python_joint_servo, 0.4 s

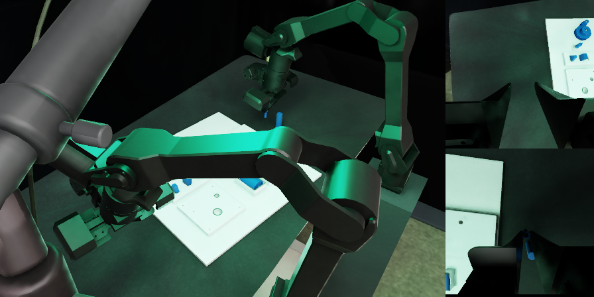R joints -3 105 76 -49 0 0, 379 -272 58, 20 -1 -98, -6 -100 0, 9. L joints 16 83 63 -44 12 24, 339 306 133, 47 -9 -88, -20 -98 0, 40. Camera -68 533 652, 46 -62 -63, -80 -60 0
right.servo_j([-0.055, 1.841, 1.321, -0.849, 0.004, 0.004])
right.gripper.move(0.009)
left.servo_j([0.274, 1.447, 1.102, -0.768, 0.217, 0.417])
left.gripper.move(0.040)

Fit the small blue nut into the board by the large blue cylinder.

right.servo_j([-0.002, 1.852, 1.340, -0.857, 0.004, 0.004])
right.gripper.move(0.000)
